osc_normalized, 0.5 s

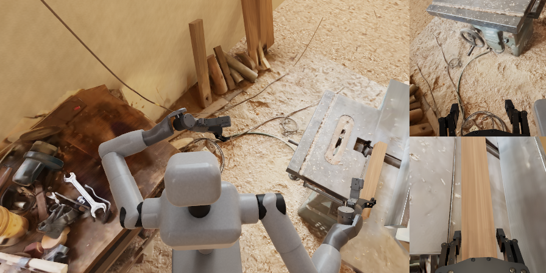R 82 -773 49, 41 -76 -51, -44 -65 62, 55. L 394 -135 228, 19 -75 -63, -95 1 -30, 72. Camera -184 -20 1183, 50 -1 -87, -5 -100 -2

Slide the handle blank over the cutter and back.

[-0.029, -0.040, 0.030, 0.432, -0.300, -0.002, -0.52, 0.000, 0.000, 0.000, 0.000, 0.000, 0.000, -1.00]
